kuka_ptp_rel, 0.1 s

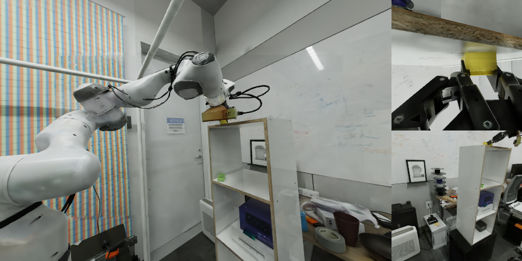R joints -104 -54 63 -123 108 92 -90, 642 -31 318, 75 45 -49, -52 85 -1, 28. Camera 152 -453 253, 58 81 4, 81 -58 -6

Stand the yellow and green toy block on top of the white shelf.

PTP_REL {A1 -0.09, A2 -0.10, A3 -0.12, A4 0.12, A5 0.07, A6 -0.07, A7 0.20}
GRIP(68.4)
